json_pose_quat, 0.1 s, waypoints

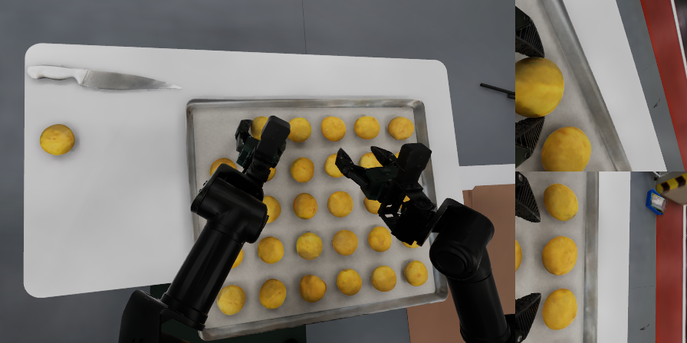R 598 -230 113, 70 5 -71, 7 -100 0, 83. L 660 -18 28, 66 -30 -69, -41 -91 1, 66. Camera 449 196 857, 11 -23 -97, -2 -97 23
{"right": {"position": [0.598, -0.230, 0.113], "rotation": [0.014, -0.925, -0.033, -0.379], "gripper": 0.083}, "left": {"position": [0.660, -0.018, 0.028], "rotation": [0.085, 0.900, -0.193, 0.383], "gripper": 0.066}}

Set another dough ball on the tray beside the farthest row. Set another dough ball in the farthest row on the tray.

{"right": {"position": [0.560, -0.288, 0.120], "rotation": [0.010, -0.924, -0.030, -0.380]}, "left": {"position": [0.661, -0.017, 0.015], "rotation": [0.082, 0.899, -0.197, 0.383], "gripper": 0.083}}
